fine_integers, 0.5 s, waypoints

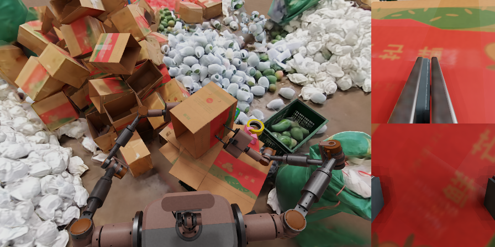R 505 -216 930, 56 78 29, 51 -59 62, 70. L 677 -61 910, 16 -97 -19, 2 -19 98, 0. Camera -119 12 1940, 56 -3 -83, -6 -100 -1
50545,-21607,92970,-11900,-13008,-23601,7027,67679,-6065,90971,17557,1322,1244,0

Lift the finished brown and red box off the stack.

50262,-21902,91391,-12002,-12970,-23465,6989,68083,-5657,89880,17478,1245,1076,0
